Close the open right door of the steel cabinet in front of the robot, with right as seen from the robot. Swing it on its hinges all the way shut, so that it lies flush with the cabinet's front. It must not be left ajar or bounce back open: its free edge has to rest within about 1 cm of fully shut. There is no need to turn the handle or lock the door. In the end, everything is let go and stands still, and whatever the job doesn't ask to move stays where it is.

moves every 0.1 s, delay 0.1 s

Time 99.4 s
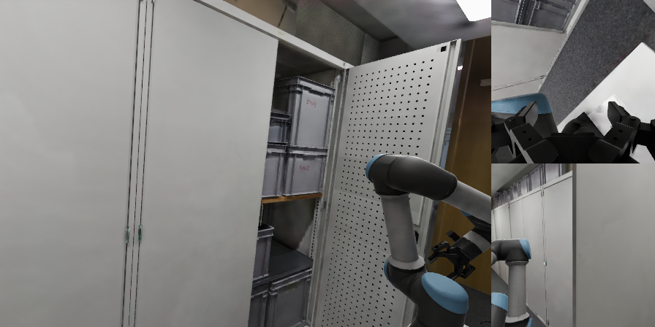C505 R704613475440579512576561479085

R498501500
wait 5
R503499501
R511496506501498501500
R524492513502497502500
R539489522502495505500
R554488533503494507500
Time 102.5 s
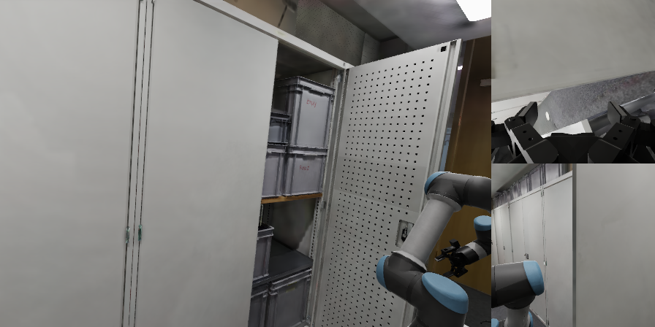C505 R751633523418557502557582498085

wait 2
R496500505500500500460
R493500510500500500460
R489500514500500500460
R487500518501500500460
R486500519501500500460
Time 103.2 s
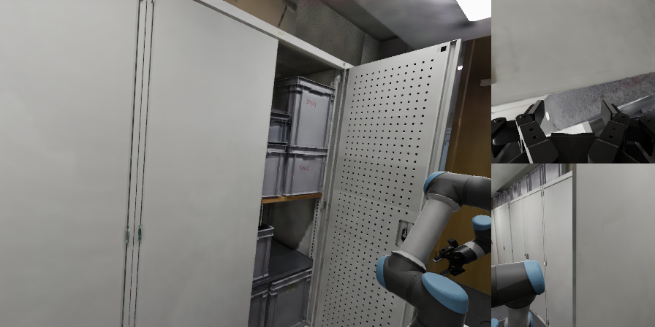C505 R749633525418557502557582498062

R486500520501500500460
R485500520500500500460
R486500520500500500460
R485500519500500500471
R485500519500500500485
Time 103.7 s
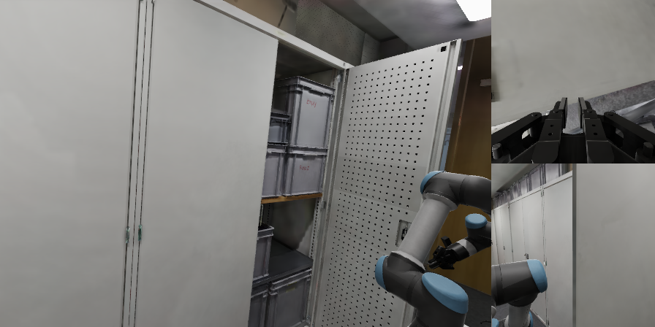C505 R745633531418557503557582498010

R484501519500500500495
R484501519
R483501519
R483501519
R483501519
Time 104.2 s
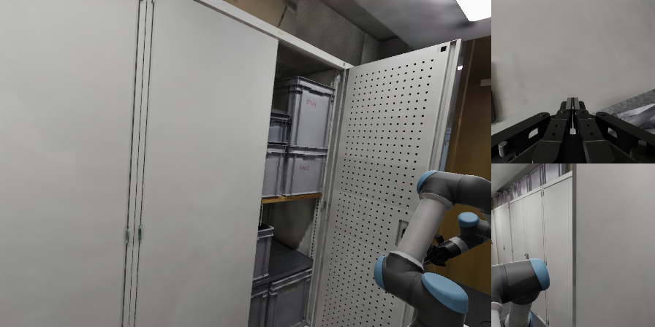C505 R741633537418558502557582498001

R484501517
R483501517
R482501516
R481501516
R481501515
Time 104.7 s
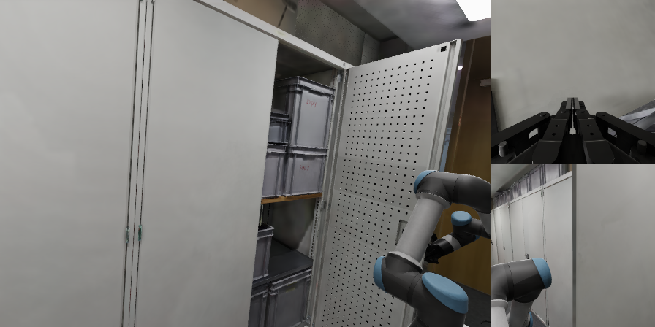C505 R736633542418558502557582498001

R480500515
R479500514500501500499
R479499513
R479499512
R478498510
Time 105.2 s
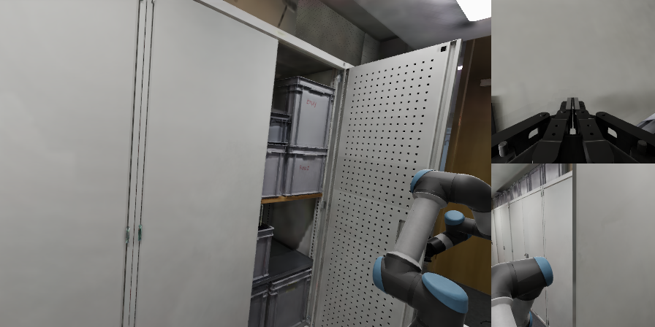C505 R731633547418557503557582498001

R477498509500501500499
R476498507
R476498506501502500499
R475498503
R475499500
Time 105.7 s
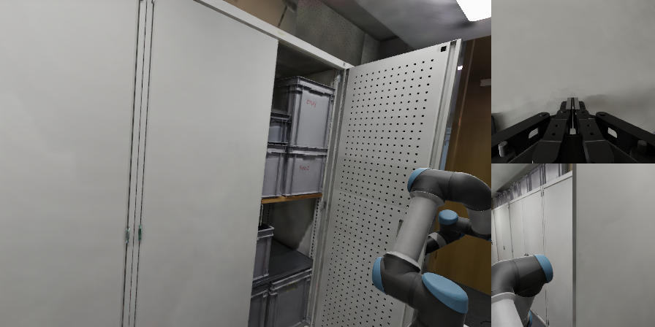C505 R724633549418557503557582497001

R475499498500502500499
R475499496
R476498494500502500499
R476498492500503499499
R476498491500503499499
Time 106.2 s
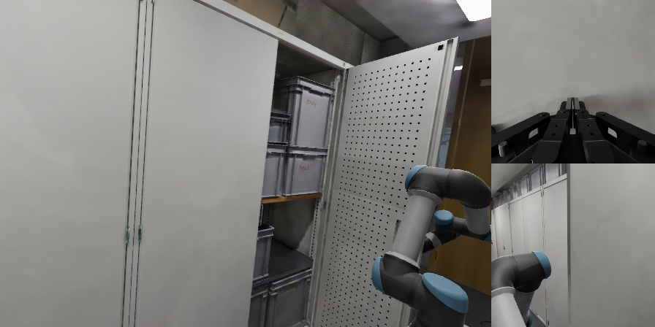C505 R717633549418557505557582496001

R476498490500504499499
R476499490501504500499
R476499490501504500499
R478499490501503500499
R478499490500503500499
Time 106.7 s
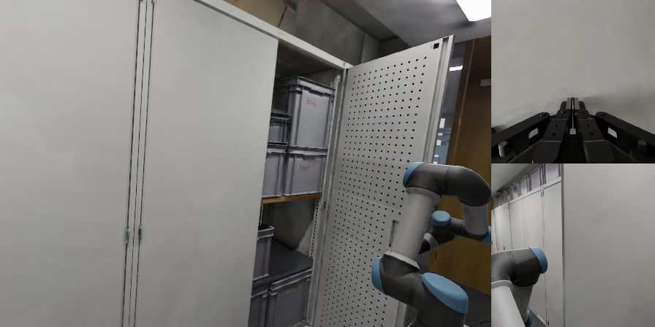C505 R710633546418557508557582494001

R478499491500503500499
R477498491500503500499
R476498491500503500499
R476498491500504500499
R475499491500504500499
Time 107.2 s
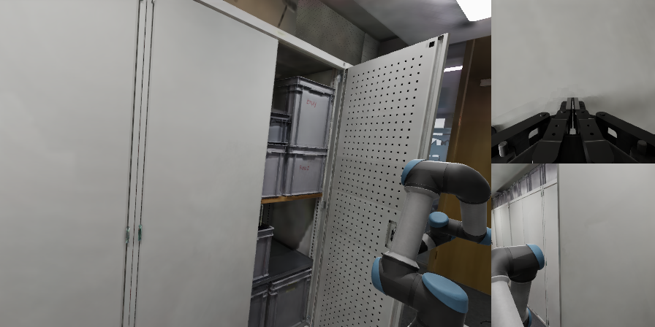C505 R703633543419557511557582492001

R475499491501504500499
R476499492501503499499
R476499492501503499499
R476499493500503499499
R476499493500503500499
